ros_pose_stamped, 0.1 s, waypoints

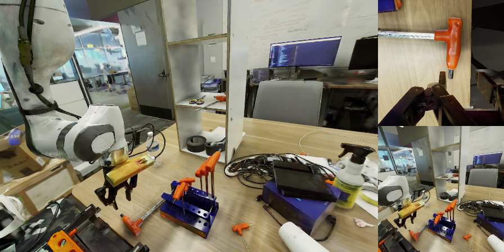R 295 98 104, -13 -2 -99, -99 3 13, 42. Camera 134 -344 553, 73 54 -42, 56 -82 -8
pose: {position: {x: 0.2949, y: 0.0977, z: 0.1040}, orientation: {x: 0.694, y: -0.717, z: -0.039, w: 0.053}}
gripper: {position: 0.0420}

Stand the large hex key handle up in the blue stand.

pose: {position: {x: 0.2939, y: 0.0921, z: 0.1000}, orientation: {x: 0.679, y: -0.731, z: -0.049, w: 0.050}}
gripper: {position: 0.0424}
